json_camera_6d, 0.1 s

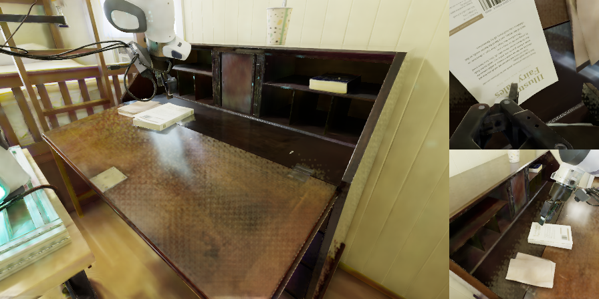R -223 -221 825, -15 56 82, -56 -73 39, 68. Camera 284, 0 -88 -47
{"arm": {"position": [-0.223, -0.221, 0.825], "rotation": [-0.816, 0.397, -0.421, -0.559, -0.730, 0.394], "gripper": 0.068}}

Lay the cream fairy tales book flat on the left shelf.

{"arm": {"position": [-0.237, -0.212, 0.792], "rotation": [-0.909, 0.246, -0.338, -0.365, -0.861, 0.355], "gripper": 0.068}}
